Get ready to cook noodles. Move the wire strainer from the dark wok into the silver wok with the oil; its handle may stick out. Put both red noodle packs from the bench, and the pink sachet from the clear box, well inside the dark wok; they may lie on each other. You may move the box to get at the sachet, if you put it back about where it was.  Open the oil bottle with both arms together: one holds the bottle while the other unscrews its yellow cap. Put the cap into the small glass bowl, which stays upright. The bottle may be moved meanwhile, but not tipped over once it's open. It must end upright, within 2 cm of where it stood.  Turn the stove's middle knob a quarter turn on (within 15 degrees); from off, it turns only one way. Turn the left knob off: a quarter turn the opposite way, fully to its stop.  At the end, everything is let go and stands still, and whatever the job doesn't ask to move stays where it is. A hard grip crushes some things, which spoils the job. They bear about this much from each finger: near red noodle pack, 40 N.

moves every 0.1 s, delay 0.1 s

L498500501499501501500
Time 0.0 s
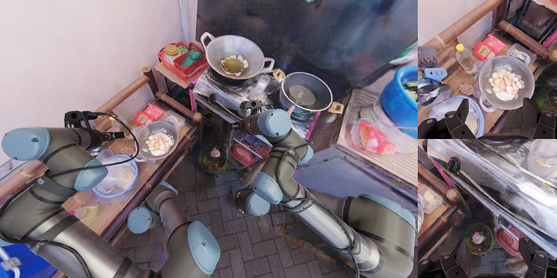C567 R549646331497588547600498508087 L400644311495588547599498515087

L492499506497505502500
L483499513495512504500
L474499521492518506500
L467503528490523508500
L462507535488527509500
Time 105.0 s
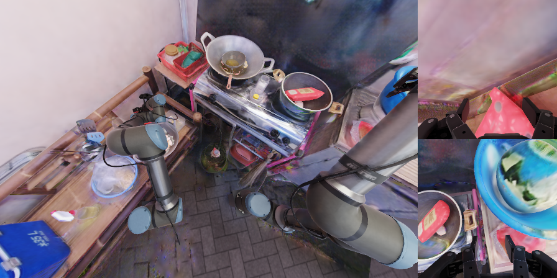C567 R669583324523594525573500432048 L371734405426566512561559554086

L509485505
L509487505
L505491504
L503496502
hold
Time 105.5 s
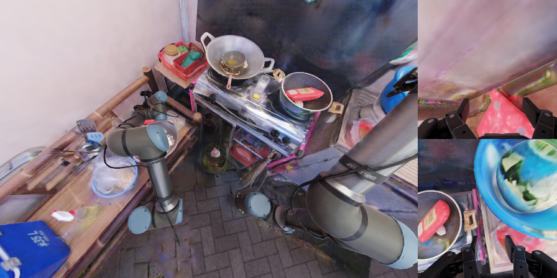C567 R669583324523594525573500432048 L374729407426566512561559554086

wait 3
L501500500499501500500
L504501500496501498500
L508501500492502496500
L512501499488503493500
L515500497485504492500
L518499493483504491500
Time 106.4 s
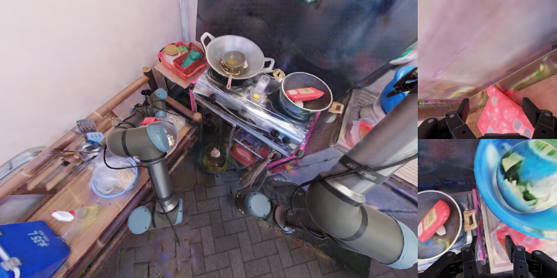C567 R669583324523594525573500432048 L377729406430571507565561545086

L520496490483503490500
L520494486483502490500
L519491484484502490500
L517491484486502492500
L514492487489502493500
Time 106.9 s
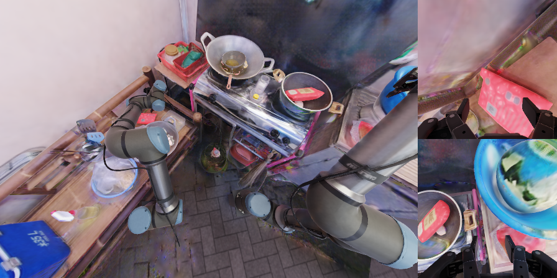C567 R669583324523594525573500432048 L386727401441580490576559526086

L509495491493501496500
L505497496497500498500
L502499499
hold
hold
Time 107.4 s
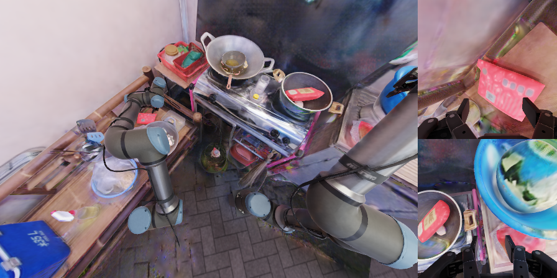C567 R669583324523594525573500432048 L389725398445582484579557521086

hold
L508507493496500494500
L523515480489500483500
L530517474486500478500
L520510482491500485500
L506503494497500495500
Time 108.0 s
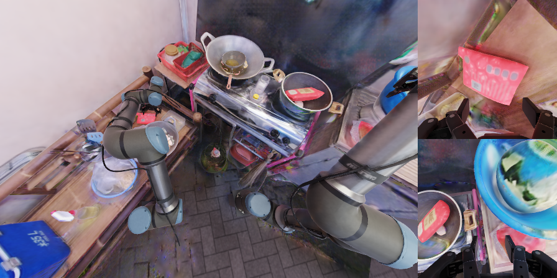C567 R669583324523594525573500432048 L396729392461588474588544515086

hold
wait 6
L500506500
L500512500
L500514500
L500515500500500500493
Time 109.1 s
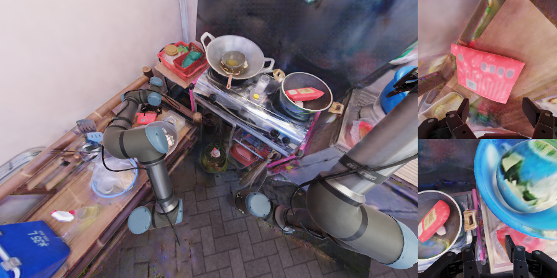C567 R669583324523594525573500432048 L397731391463589473589542515086

L499516500500500500493
L499515500500500500493
L498514500499500501493
L497513501499500503493
L497512501499500503493
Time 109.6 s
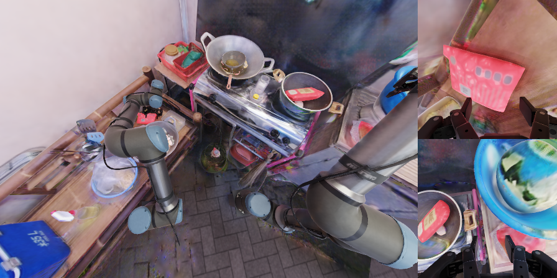C567 R669583324523594525573500432048 L396737391462588472589543514076

L495506502502502505493
L493502502504503507493
L492500501504503508493
L493498502505503507500
L493499502505503506500
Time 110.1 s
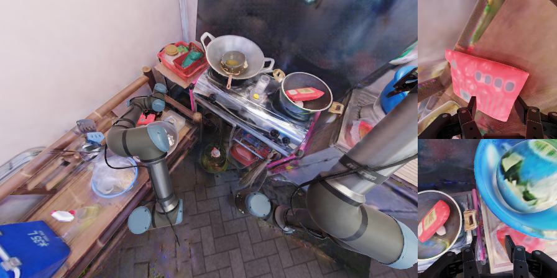C567 R669583324523594525573500432048 L393740392453585476585551514065

L493500502506504506500
L495499501504503505500
L496499500502502505500
L496499501500501505500
L495499501500500505500
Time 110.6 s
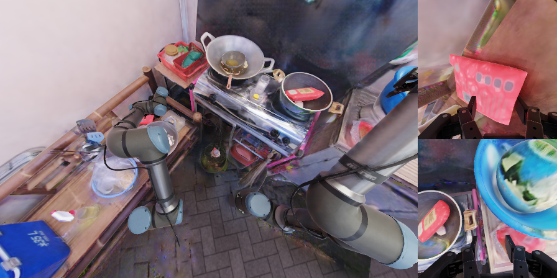C567 R669583324523594525573500432048 L390740392445582483581557513065

L496501501499500504500
L496500501500500504500
L497501501500500503500
L497501501500500505490
L498502501499500505490
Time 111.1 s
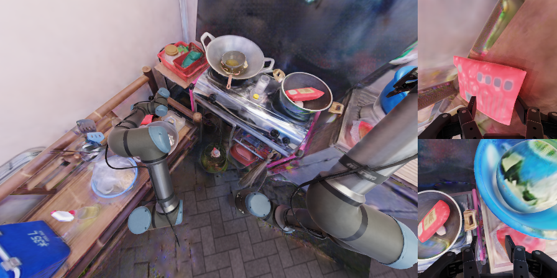C567 R669583324523594525573500432048 L388739393440578483577562513065

L498501501499500506490
L498500501499500506500
L498500501499500506500
L498501501499500505500
L499501501498500507493
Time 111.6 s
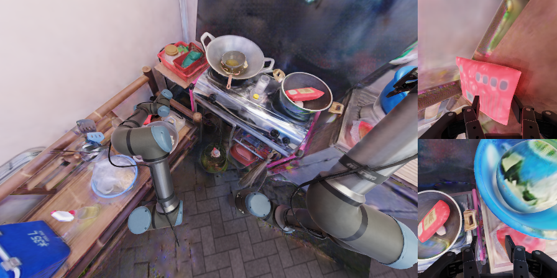C567 R669583324523594525573500432048 L386739393433572482571569512055

L499501501497500509493
L499501501496500510493
L499501501498499507500
L499501501498499507493
L499501502497499509493
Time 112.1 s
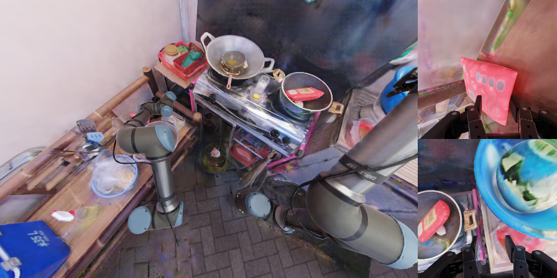C567 R669583324523594525573500432048 L385740393425563478562578509048

L499501502496499511493
L500501501497500507500
hold
L501501500500500500460
L501500500501500500460
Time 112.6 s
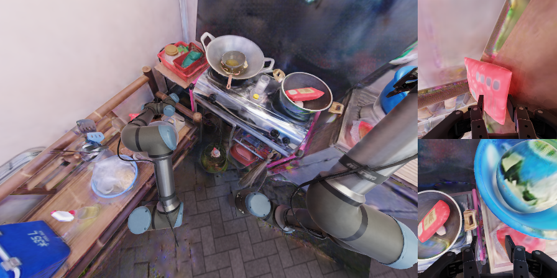C567 R669583324523594525573500432048 L384740394419554475554584506041

L501500500501500500460
L501500500500500500475
L501500500500500500478
L501500500500500500479
L500501500500500500478
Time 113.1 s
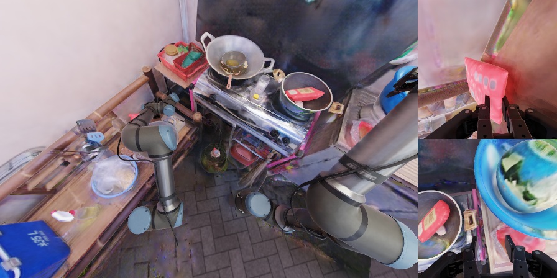C567 R669583324523594525573500432048 L385740394419554476554584507021

hold
hold
hold
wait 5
L504478497
L510437490
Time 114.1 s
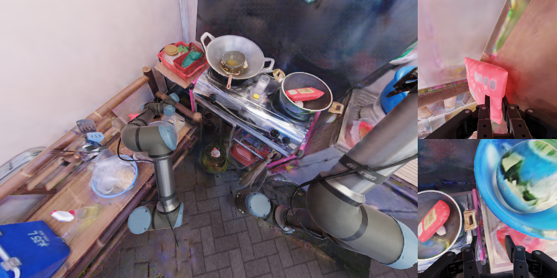C567 R669583324523594525573500432048 L385740393419554475554584507021

L513418486
L510443490
L504482496
hold
hold
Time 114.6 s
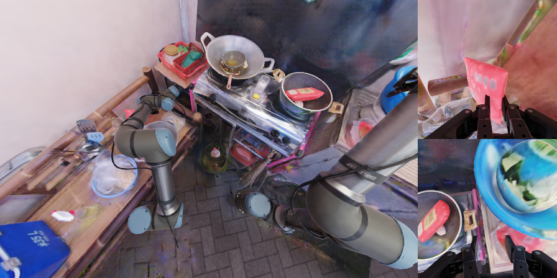C567 R669583324523594525573500432048 L388719390419554475554584507021

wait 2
L508491500500501497490
L527470500500504489490
L554443498500509479490
L576420495501514472490
L585412490502518470490
L578419487503518473490
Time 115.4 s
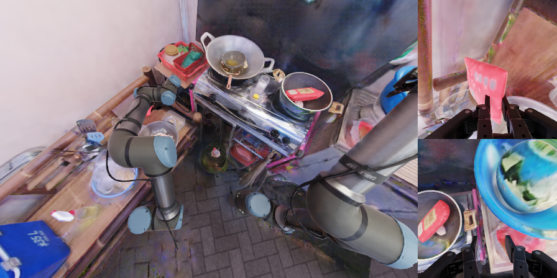C567 R669583324523594525573500432048 L408699389434573484574567499021

L555442488502514482490
L526472493501507492490
L507491498
hold
hold
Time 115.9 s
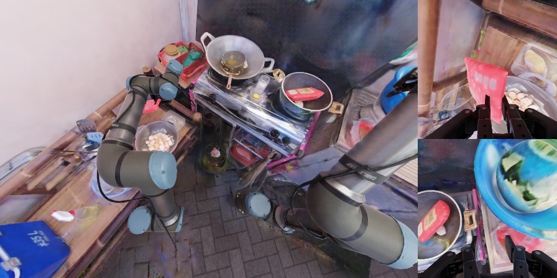C567 R669583324523594525573500432048 L426681385448586495585551488021

hold
L513488505503503497490
L549457515509511492490
L601412523518524484490
L583426517514520487490
L607400507519528484490
L632368488523536482490
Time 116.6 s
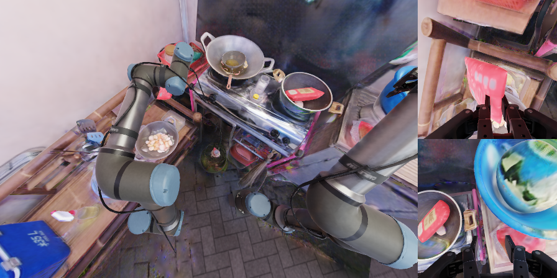C567 R669583324523594525573500432048 L453657392464591520588540476020

L619380487521532484490
L614372464522534485490
L608368444523536486490
L596381448521532488490
L567406447516524491490
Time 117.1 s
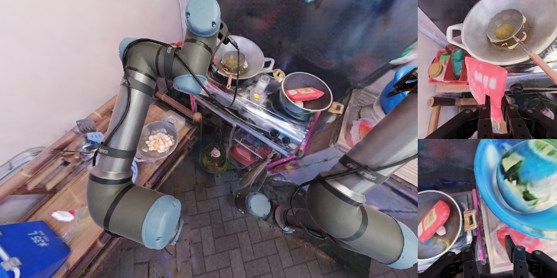C567 R669583324523594525573500432048 L508598378510580559574534442020

L540442462511515495490
L534449467509513495490
L508486490503503499490
hold
hold
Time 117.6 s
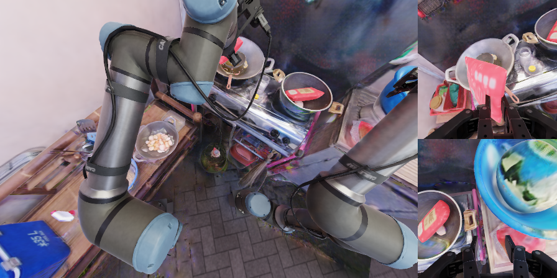C567 R669583324523594525573500432048 L523576365527570566565537434019

hold
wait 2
L512503505501504500490
L546509514504513502490
L593519522509525504490
L636530522515535505490
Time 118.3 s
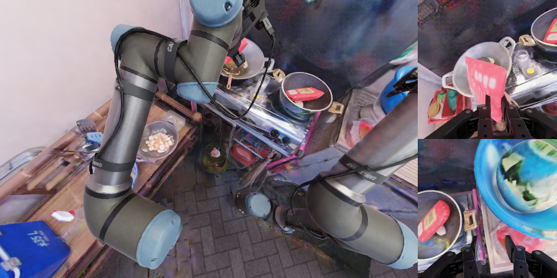C567 R669583324523594525573500432048 L532578368532569565558540429019

L598523513511525503490
L609530503513527503490
L622536491516530503490
L610534490514527503490
L596534482513523502490
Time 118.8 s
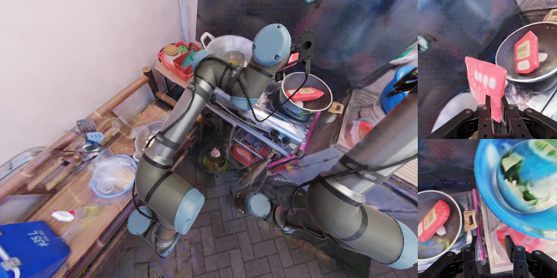C567 R669583324523594525573500432048 L587593371558557558519560422019

L582530478512520501490
L585533475513521502490
L538515487506509501490
L509503497
hold
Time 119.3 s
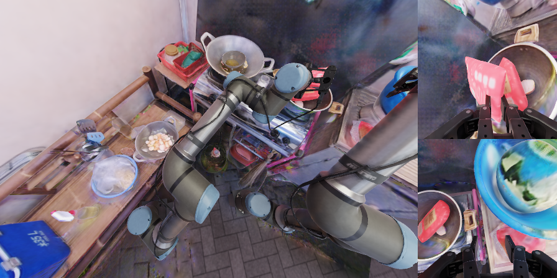C567 R669583324523594525573500432048 L616604364570551550498571430019

hold
hold
L504508503498500501490
L511529511494500505490
L516549517490500508490
L514549515490499508490
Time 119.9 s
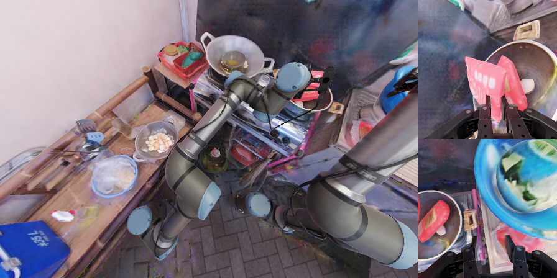C567 R669583324523594525573500432048 L618609366569555548497568427019

L507529508494499504490
L502509502
hold
hold
hold
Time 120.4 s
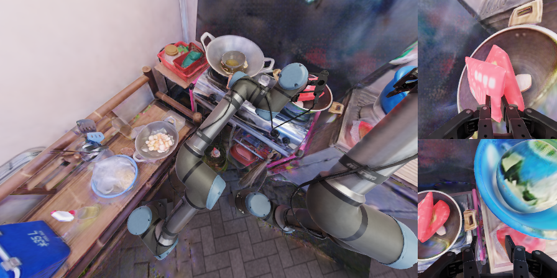C567 R669583324523594525573500432048 L621619369565562544494562422019

hold
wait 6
L500500500500500500521
L500500500500500500521
L500500500500500500521
L500500500500500500514
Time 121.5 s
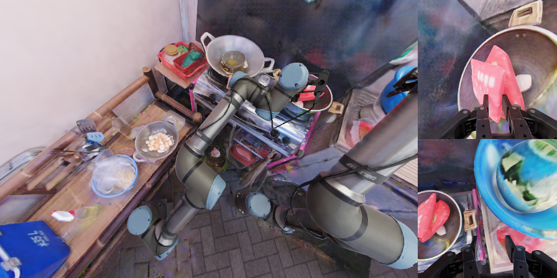C567 R669583324523594525573500432048 L621619369565562544494562422032

hold
hold
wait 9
L497495499501500499500
L491483496503500497500
L482467491506500495500
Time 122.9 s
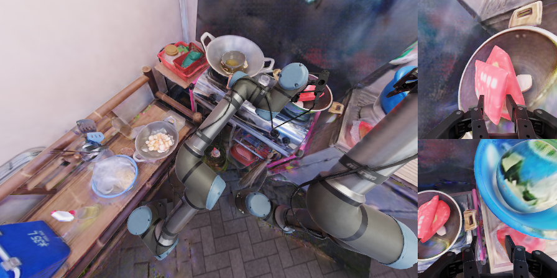C567 R669583324523594525573500432048 L620618368566561545494563422039

L472456486508500493500
L467455480508500492500
L468463479507500493500
L477476484505500495500
L489490493503500498500
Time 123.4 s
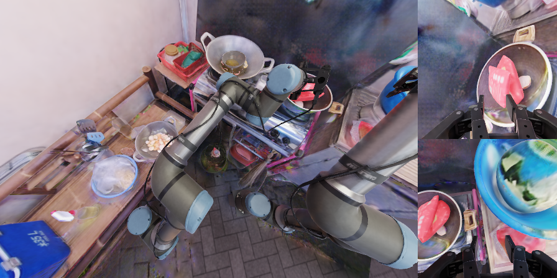C567 R669583324523594525573500432048 L609601361571549550501571430039

L496498499
hold
hold
hold
hold
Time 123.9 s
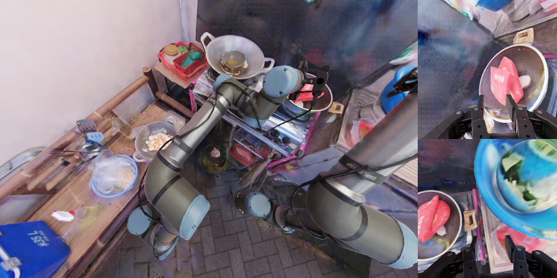C567 R669583324523594525573500432048 L607599359572547551502572431039

hold
hold
hold
hold
hold
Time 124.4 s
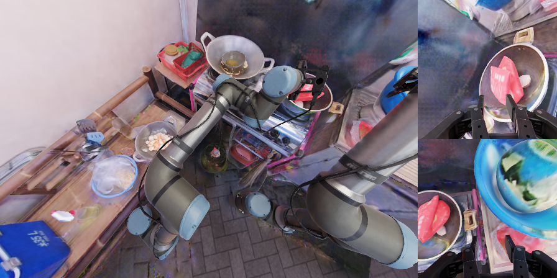C567 R669583324523594525573500432048 L607599360572547551502572431039

hold
hold
hold
hold
hold
